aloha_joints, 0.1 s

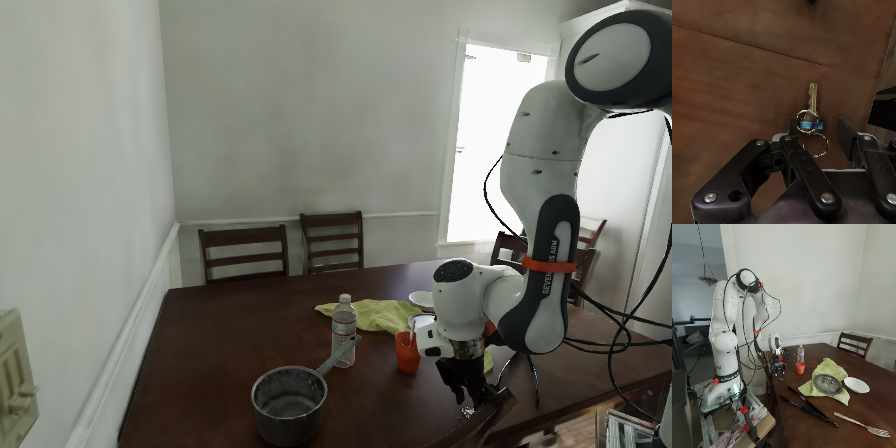R joints -3 13 -13 -158 -56 164 -34, 317 -103 29, -10 -29 -95, -96 27 1, 37. Camera 167 573 556, 61 -77 -21, -78 -63 3
[-0.044, 0.234, -0.224, -2.765, -0.974, 2.855, -0.590, 0.44]

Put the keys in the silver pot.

[-0.031, 0.282, -0.258, -2.745, -1.059, 2.894, -0.513, 0.44]
